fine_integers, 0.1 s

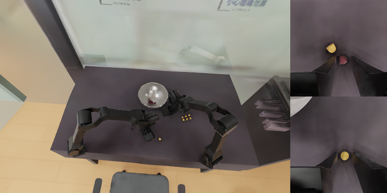R 318 -188 14, 30 11 -95, 36 -93 1, 25. L 161 -7 15, 11 -18 -98, -85 -53 0, 24. Camera -193 -19 936, 56 3 -83, 8 -100 1
31826,-18761,1445,-29938,-5636,-5008,2516,16074,-740,1503,26486,-14619,2829,2412

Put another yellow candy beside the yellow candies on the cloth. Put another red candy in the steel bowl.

31787,-18628,1412,-29877,-5736,-4997,845,16150,-701,1350,26509,-14583,2844,727
